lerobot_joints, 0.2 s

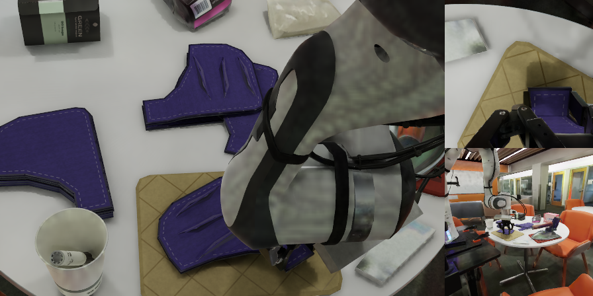R joints -1 34 1 -142 -2 175 -32, 439 8 47, -2 0 -100, -55 84 1, 49. Camera -14 191 871, 60 -9 -79, -5 -100 8
{"j1.pos": -0.9, "j2.pos": 34.1, "j3.pos": 1.1, "j4.pos": -141.7, "j5.pos": -2.5, "j6.pos": 175.1, "j7.pos": -31.6, "grip.pos": 56}

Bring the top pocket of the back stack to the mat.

{"j1.pos": -1.2, "j2.pos": 37.2, "j3.pos": 0.4, "j4.pos": -140.6, "j5.pos": -3.1, "j6.pos": 178.2, "j7.pos": -32.4, "grip.pos": 10}
